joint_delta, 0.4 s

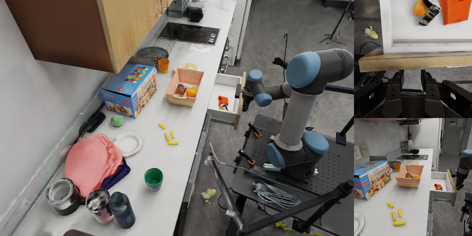R joints -222 -79 134 -154 -95 -62, 403 -212 155, 6 -18 -98, 33 -92 19, 30. Camera 141 890 1188, 39 -55 -73, -81 -58 0

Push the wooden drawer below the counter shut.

R512520484485535512501
